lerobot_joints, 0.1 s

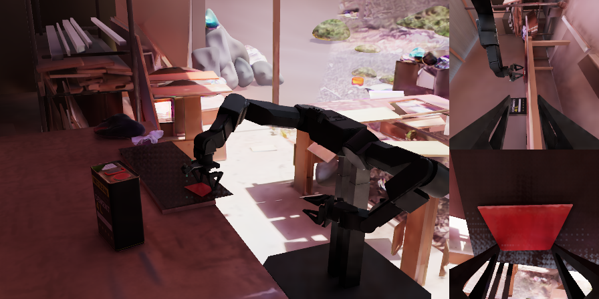R joints -102 5 107 -61 -114 -36 83, 667 -9 41, -4 -1 -100, 30 -96 -1, 87. L joints -34 -96 -23 122 -34 50 7, 378 247 19, 56 -83 1, 0 -1 -100, 45. Torso joints 180. Base. Camera 1225 1614 808, -34 -88 -34, -93 36 0
{"right_j1.pos": -101.6, "right_j2.pos": 5.0, "right_j3.pos": 106.7, "right_j4.pos": -61.3, "right_j5.pos": -113.9, "right_j6.pos": -35.7, "right_j7.pos": 82.5, "right_grip.pos": 87, "left_j1.pos": -34.1, "left_j2.pos": -95.8, "left_j3.pos": -23.1, "left_j4.pos": 122.1, "left_j5.pos": -34.5, "left_j6.pos": 49.5, "left_j7.pos": 7.3, "left_grip.pos": 45, "t1.pos": 180.0, "forward.pos": 0.0, "left.pos": 0.0, "turn_left.pos": 0.0}

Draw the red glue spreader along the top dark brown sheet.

{"right_j1.pos": -101.6, "right_j2.pos": 6.1, "right_j3.pos": 106.9, "right_j4.pos": -61.5, "right_j5.pos": -112.4, "right_j6.pos": -26.8, "right_j7.pos": 83.6, "right_grip.pos": 83, "left_j1.pos": -34.1, "left_j2.pos": -95.8, "left_j3.pos": -23.1, "left_j4.pos": 122.1, "left_j5.pos": -34.5, "left_j6.pos": 49.5, "left_j7.pos": 7.3, "left_grip.pos": 46, "t1.pos": 180.0, "forward.pos": 0.2, "left.pos": -0.2, "turn_left.pos": 0.0}
